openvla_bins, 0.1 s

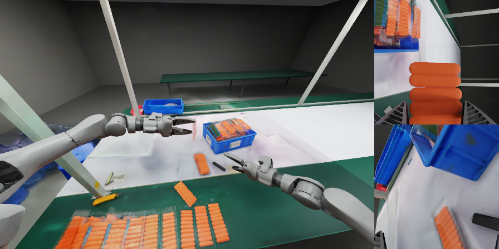R 266 229 676, -50 -3 86, 54 77 34, 119. L 24 11 572, 93 4 37, 24 -82 -52, 60. Base. Camera 733, -2 -83 -56

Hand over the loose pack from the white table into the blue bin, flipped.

128 128 128 128 128 128 253 126 121 128 126 128 122 114 128 128 128
